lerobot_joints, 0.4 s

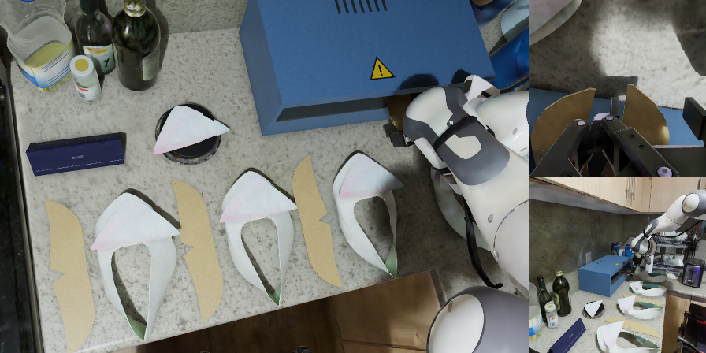R joints -32 40 4 -99 19 151 -65, 649 -321 83, 29 7 -96, -33 94 -3, 62. Camera 301 203 953, 27 -23 -94, -6 -97 22
{"j1.pos": -31.6, "j2.pos": 40.0, "j3.pos": 3.6, "j4.pos": -98.8, "j5.pos": 18.5, "j6.pos": 150.7, "j7.pos": -65.0, "grip.pos": 71}

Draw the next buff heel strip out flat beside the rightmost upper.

{"j1.pos": -31.3, "j2.pos": 41.9, "j3.pos": 3.5, "j4.pos": -96.3, "j5.pos": 18.4, "j6.pos": 150.5, "j7.pos": -64.9, "grip.pos": 9}
